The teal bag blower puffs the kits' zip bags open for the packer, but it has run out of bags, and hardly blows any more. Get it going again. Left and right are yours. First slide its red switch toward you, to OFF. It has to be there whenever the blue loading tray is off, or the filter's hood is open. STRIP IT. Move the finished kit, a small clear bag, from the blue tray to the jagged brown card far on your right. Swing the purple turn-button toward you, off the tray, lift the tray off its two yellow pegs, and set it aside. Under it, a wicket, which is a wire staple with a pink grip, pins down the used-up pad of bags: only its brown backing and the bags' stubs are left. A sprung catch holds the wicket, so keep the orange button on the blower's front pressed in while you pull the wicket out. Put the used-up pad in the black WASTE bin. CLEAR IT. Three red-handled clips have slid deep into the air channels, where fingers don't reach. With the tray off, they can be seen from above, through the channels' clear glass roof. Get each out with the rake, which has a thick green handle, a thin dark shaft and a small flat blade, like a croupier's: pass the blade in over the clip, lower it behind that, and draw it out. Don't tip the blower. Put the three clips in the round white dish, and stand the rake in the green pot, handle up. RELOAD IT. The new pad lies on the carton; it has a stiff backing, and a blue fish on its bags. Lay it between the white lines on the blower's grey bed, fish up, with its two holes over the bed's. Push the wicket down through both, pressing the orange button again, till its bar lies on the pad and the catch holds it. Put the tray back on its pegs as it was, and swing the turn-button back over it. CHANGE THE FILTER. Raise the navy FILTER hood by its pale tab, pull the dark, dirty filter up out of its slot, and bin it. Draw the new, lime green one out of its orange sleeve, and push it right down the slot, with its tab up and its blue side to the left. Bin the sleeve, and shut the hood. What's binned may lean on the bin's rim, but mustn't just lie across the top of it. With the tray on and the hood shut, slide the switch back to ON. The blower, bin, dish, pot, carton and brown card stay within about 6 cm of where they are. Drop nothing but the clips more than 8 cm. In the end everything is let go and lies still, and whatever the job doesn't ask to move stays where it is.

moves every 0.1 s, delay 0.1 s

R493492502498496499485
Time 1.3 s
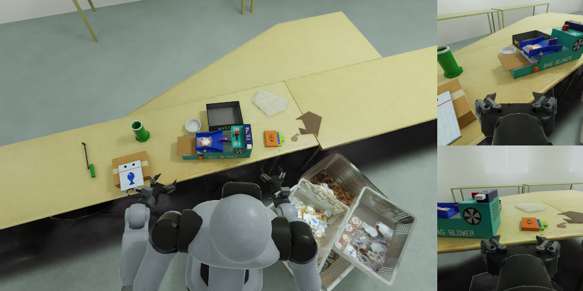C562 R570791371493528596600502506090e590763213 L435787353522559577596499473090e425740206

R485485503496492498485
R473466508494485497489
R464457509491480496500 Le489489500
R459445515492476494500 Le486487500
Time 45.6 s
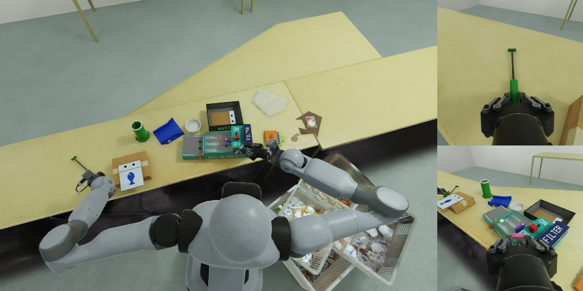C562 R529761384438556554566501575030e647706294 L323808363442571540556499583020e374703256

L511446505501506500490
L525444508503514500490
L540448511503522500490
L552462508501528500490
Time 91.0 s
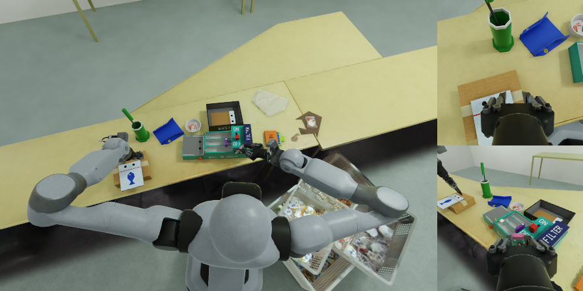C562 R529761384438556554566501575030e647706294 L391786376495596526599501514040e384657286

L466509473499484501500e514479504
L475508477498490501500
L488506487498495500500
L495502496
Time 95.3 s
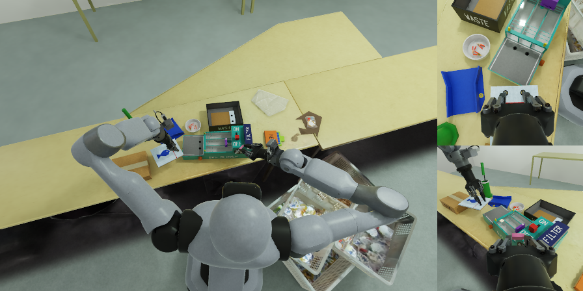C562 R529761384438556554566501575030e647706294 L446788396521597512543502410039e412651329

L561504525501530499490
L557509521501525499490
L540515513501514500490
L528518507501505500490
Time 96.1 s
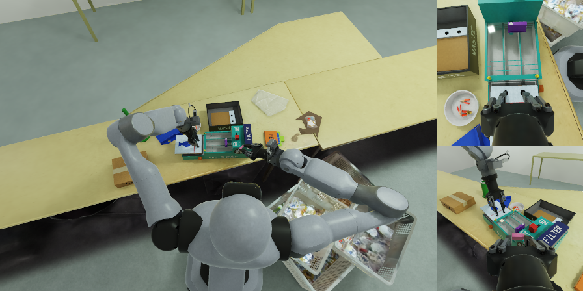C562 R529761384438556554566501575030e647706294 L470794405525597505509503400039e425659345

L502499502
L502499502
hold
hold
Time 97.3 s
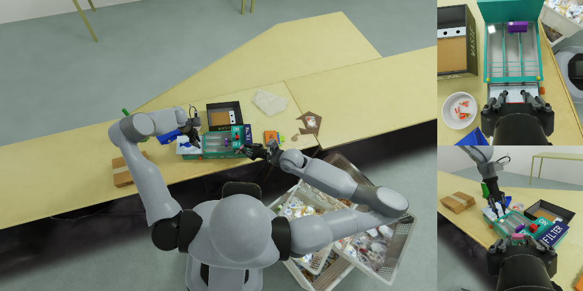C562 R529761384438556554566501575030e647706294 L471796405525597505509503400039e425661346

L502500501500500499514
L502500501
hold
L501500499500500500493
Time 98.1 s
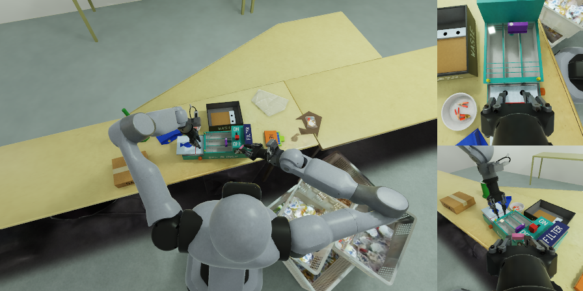C562 R529761384438556554566501575030e647706294 L472797405526597505509503400041e425661346

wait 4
L499498500
L498495500
L497491500
L496488500
L497492500
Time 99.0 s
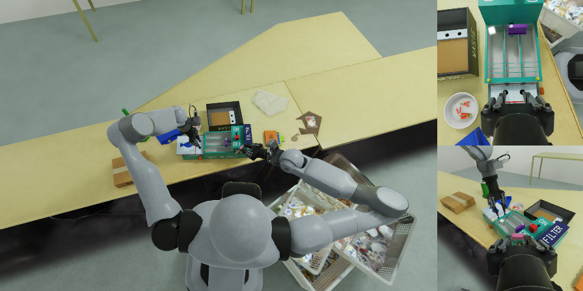C562 R529761384438556554566501575030e647706294 L471793405526596505509503400041e425659345

L498498500
L498501499
L498501499
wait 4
L499491498500499499500
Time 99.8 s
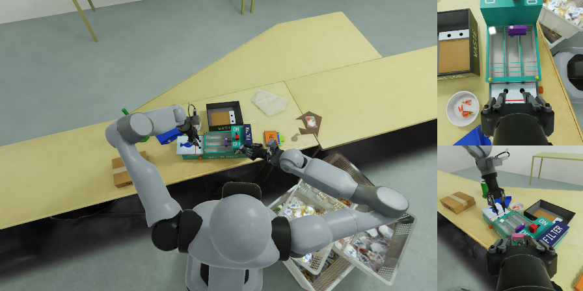C562 R529761384438556554566501575030e647706294 L470792405526597505509503400041e423658343

L499482497500498498500
R498490501500499500490 L494482488502491494460
R497480501 L490488478503485489460
R485481508500494498490 L484498462502479484472
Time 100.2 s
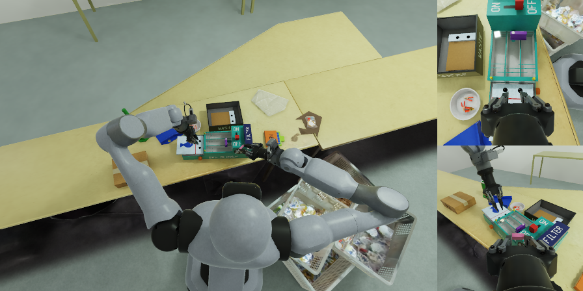C562 R529758385438557554566501575030e646705297 L468787401533594512522505402008e413657334

R473490511500490497490 L484502456503476481492
R460500520500486495490 L493511454505475479500e425537436
R451508524498482494490e466485569 L504516457508475478500e433552436
R446511528498480493490e455479574 L516523461509477479500
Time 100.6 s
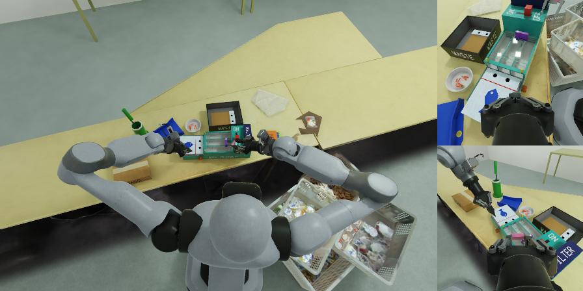C562 R515756388432561541551499586030e639704311 L463790388547582533553504415000e390666315

R449513532499481492490 L523528466510479480500
R447514531498481493490 L521528477508484484500
R447514531498481493490 L517527486504488488500e502534519
R451514532498482493490e425479550 L512517507503494494500
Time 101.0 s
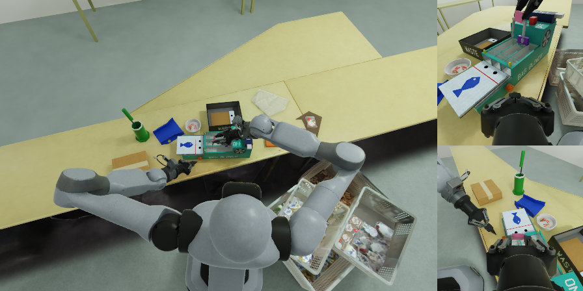C562 R487762398429570514518498598030e613697339 L472801378552560560576499435000e379686307

R453514531499483493490e421483542 L507514517
R470523527500489494490 L503505524
R482530519500494497490 L501501519
R495533510 L500499511
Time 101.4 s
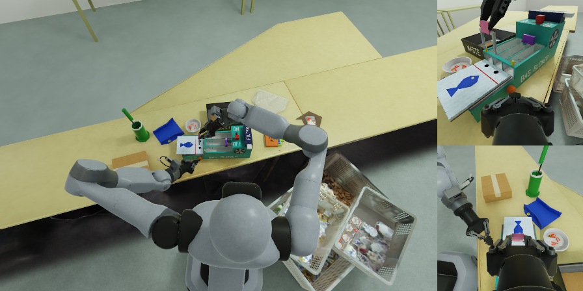C562 R472771407433574500499499600030e589694352 L473805384553560560577498436000e382689315

R499529503 L499498507
R501516501 L499498505
R500506500 L499498505
L499498505
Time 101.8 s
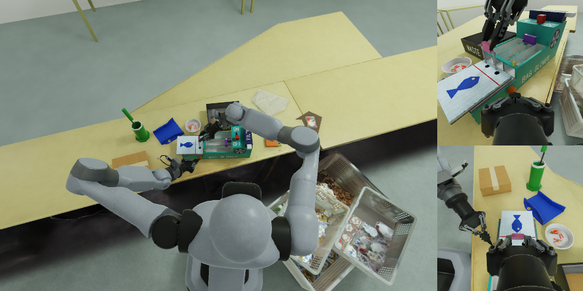C562 R471778407433575499498500600030e586698353 L473805384553560560576498435000e383689316

L499498504
L500499503
L500499503
L500498503
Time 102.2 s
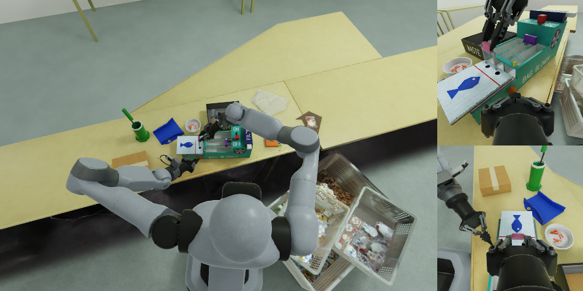C562 R471778407433575499498499600030e585698353 L473805385553560561576498436000e383689316

L499498503
L499498503
L499498503
R500503500500500498490 L499498503
R500506499500500497490 L499498503
R501506499500500497490 L499498503
R502507500 L499498503
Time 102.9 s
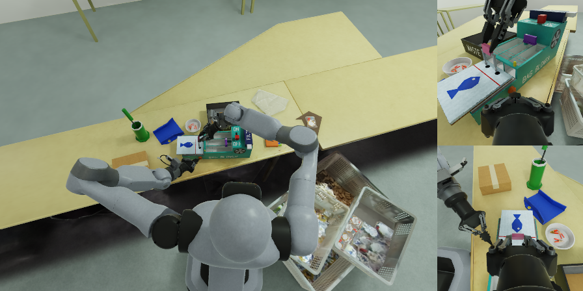C562 R471779407436576499498499600030e584698354 L473805385553560560576498436000e383689316

R501507501 L499498503
R501508500 L499498503
R501508499 L499498503
R501508499 L499498503
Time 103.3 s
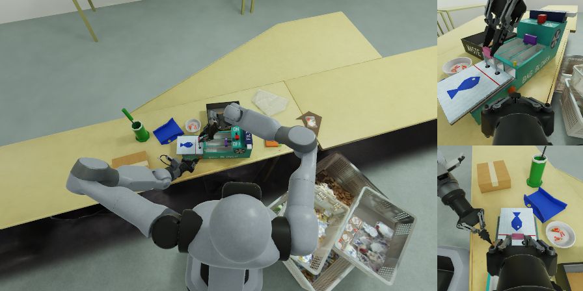C562 R471782407436577500498499600030e583699354 L473805385553560560576498436000e383689316

R501508499 L499498503
R500508499 L499498503
R500508500 L499498503
R500508500 L499498503
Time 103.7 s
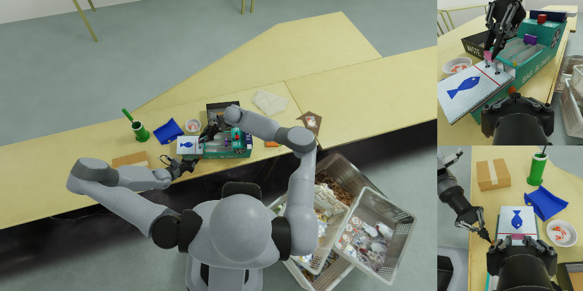C562 R471784407436577500498499600030e583701354 L473805385553560560576498436000e383689316

R501508499 L499498503
R501508499 L499498503
R501507499e501510500 L499498503
R501508500e500511500 L499498503
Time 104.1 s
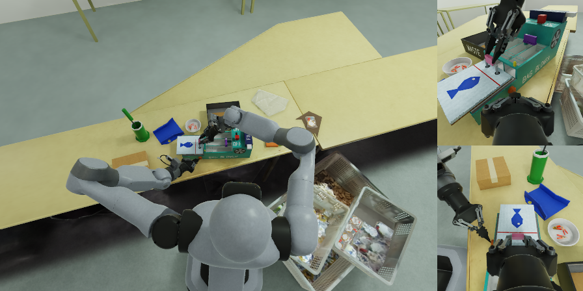C562 R471787407436577500498498600030e583703354 L473805385553560560576498436000e383689316

R500507499 L499498503
R501508499 L499498503
R500507500 L499498503
R500508500 L499498503
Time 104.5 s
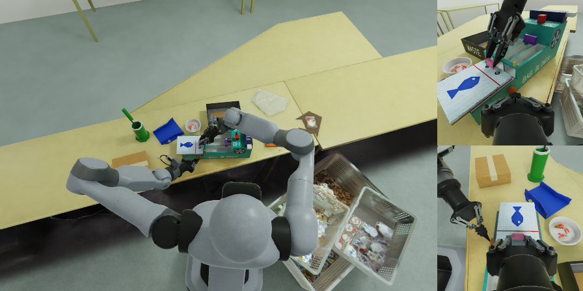C562 R471790407436577500498499600030e583705354 L473805385553560560576498436000e383689316

R500508499 L499498503
R501505499 L499498503
R501502499 L499498503
L499498503
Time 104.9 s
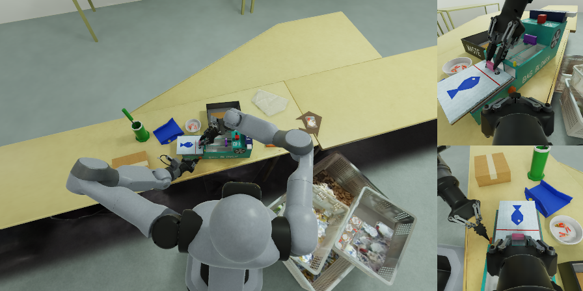C562 R471791407436577500498499600030e582706354 L473805385553560560576498436000e383689315

L499498503
L499498503
L499498503
L499498503
L499498503
L499498503
L499498503
L497495493
L495491484
L494490477
L495491474
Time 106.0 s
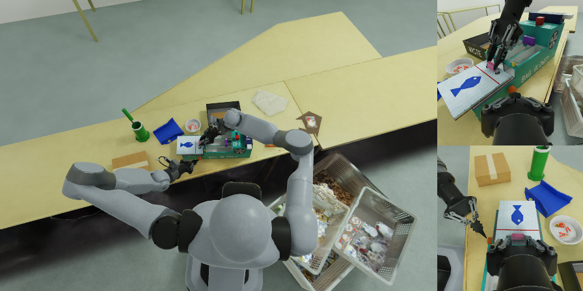C562 R471791407436577500498499600030e583706354 L471802381552559562577499436000e380689310

R500497501 L498495482
R500494502 L502498492
R500494502 L503500496
R499495502 L502501496
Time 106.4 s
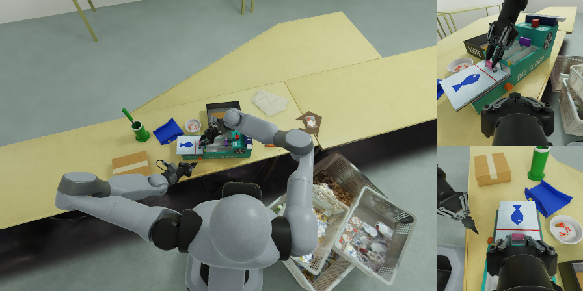C562 R471791407436577500498499600030e583706354 L471800377552559562577499436000e377689303

R499496502 L502501496
R499496502 L502501496
R499496502 L501501497
R499496502 L500501498
R499496502
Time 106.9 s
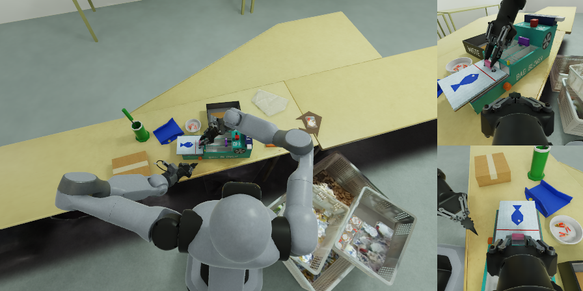C562 R471791407436577499498499600030e582706354 L471801376552559561577498436000e377689303

R499496502
R499496502
R499496502
R500499501
R500502500
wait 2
R500502500500500500515
R500502500500500500515
R500502500500500500513
R499502499
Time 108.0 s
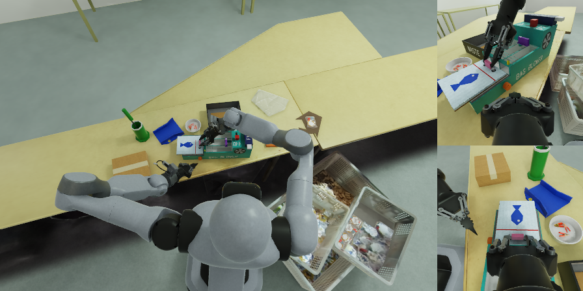C562 R471791407436577500498499600042e582706354 L471801376552559561577498436000e377690303

R500502499
R500501499
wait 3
R504491499
R509481500
R517463500 L493494503498502502522
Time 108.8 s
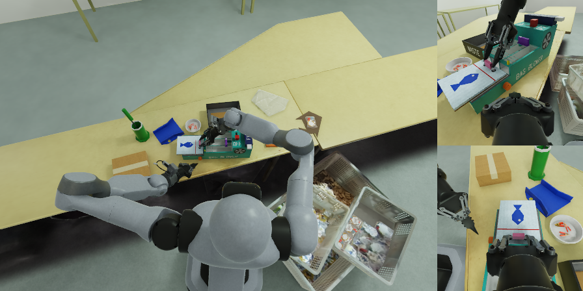C562 R473788407437577499498499600043e586704353 L471801376552559561577498436000e376689300

R522453499501501501500 L486488505496505505522
R529456490503509506500e555489478 L475478515495507507517
R518477488502508505500e542498482 L478480515497505506500
R520483477500508506500 L471473522497506507500
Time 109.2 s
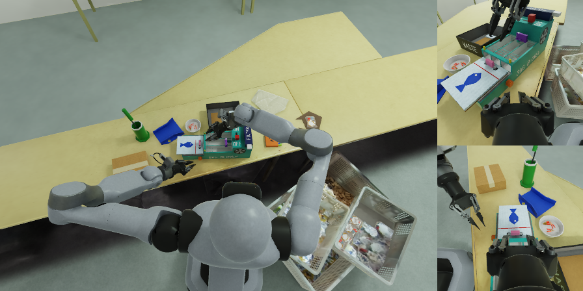C562 R484774406433574507508497600043e603700345 L464795378552568552571499429021e376685293

R526481467503518512460 L461476525492509511500
R543484460505526516460 L448472544493508514500
R539491445505525517468 L452480552494504512500
R536488447506525518488 L455488557495501511500e519485536
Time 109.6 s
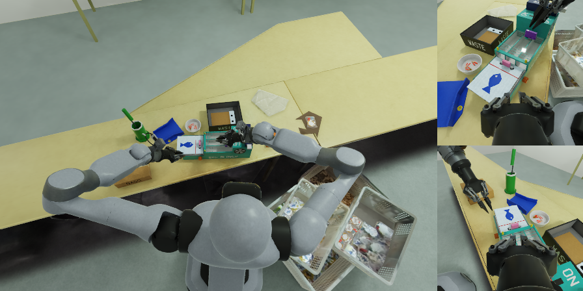C562 R499768398428561533538494592006e626705329 L449787387548580537562498422021e380672299

R540494455506526517500 L458495556495499510500e521492540
R544499462507526515500 L459496559496498509500
R550508471509527512500 L462500555496498508500
R554514479510527511500 L463503552497498508500
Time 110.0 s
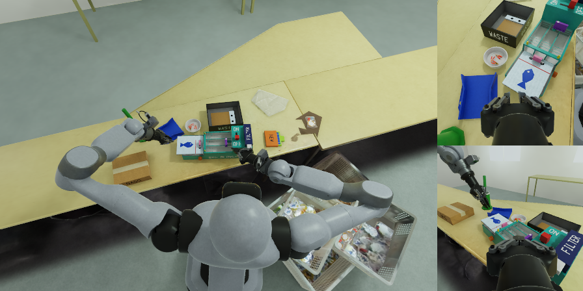C562 R523765384440534572576496565000e644714298 L431784410536589529563500422021e390668317

R551518484509525510500 L474518539498498506500
R548519488508523508500 L485531528499498504500
R534516491506516505500e499518488 L494536511
R524514494503511503500e498515492 L500530505e502521512
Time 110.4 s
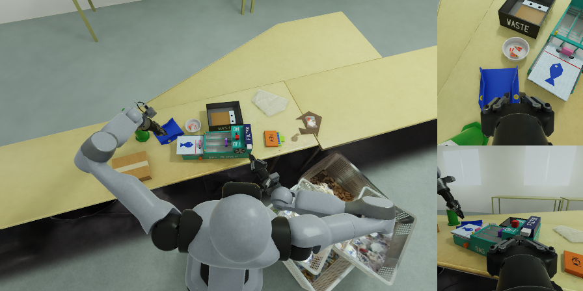C562 R540770379462518591592499539000e647719288 L423793421530592527565501424021e397671329

R512506499502506502500 L502516502e499513505
R502503500 L502505502
R500500500 L501500503
L501500502
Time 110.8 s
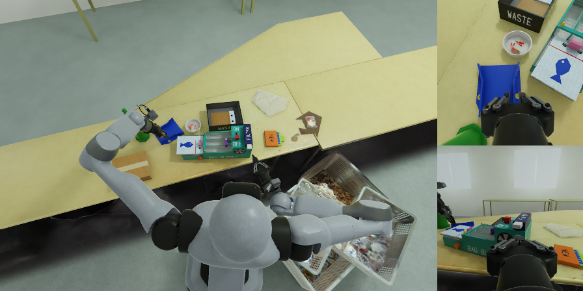C562 R545773378468515594595500532000e646722286 L423798421529592527565501424021e398675332

L502500502
L502500502
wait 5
L505510503
L511520506
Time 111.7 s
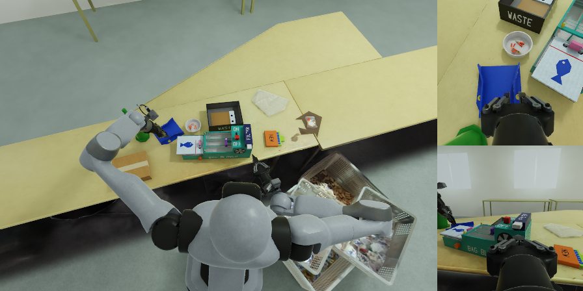C562 R545773378468515594595500532000e646722286 L424800423530592527565502424021e399677334

L512526505
L510526506
L504516503
L501505500
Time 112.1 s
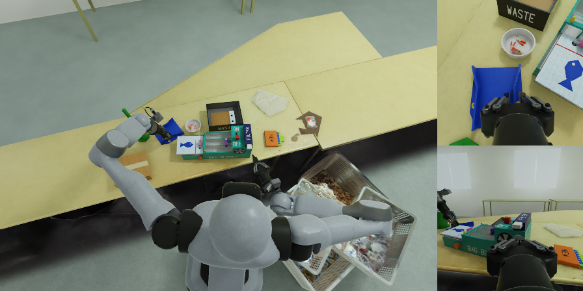C562 R545773378468515594595500532000e646722286 L428809424530592527564501424021e402681338

L499499501500500500479
L499499501500500500479
L500500500500500500488
L500500500500500500495
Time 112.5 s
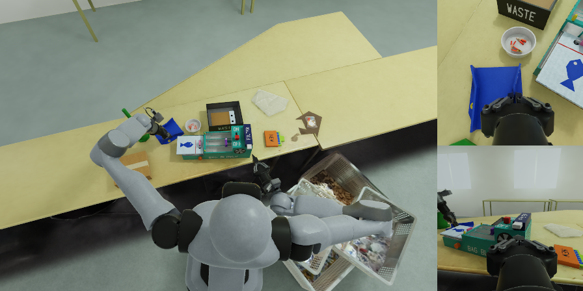C562 R545773378468515594595500532000e646723287 L428809425530592527565502424005e402681338

L500500500500500500495
L500500500500500500495
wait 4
R496501511 L500488500
R493503522 L500477500
R492498527 L499456501
R493493525499500499500 L498443500
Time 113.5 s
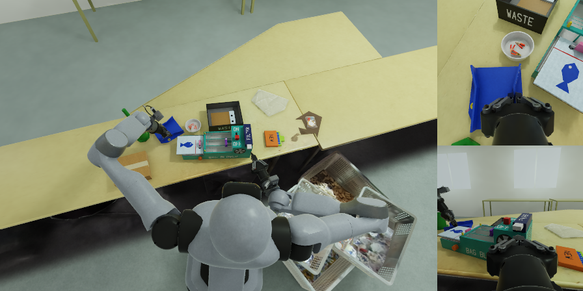C562 R543773383468515594595501532000e645724290 L428802424530592526564501424005e401678336

R495475519497500499500 L504441499501501500495
R498458513496499499500 L509447496501503500495
R498447517496499499500 L525466484500508500495e493484483
R498446524494499498500e502486503 L538481477501512500495e495490488
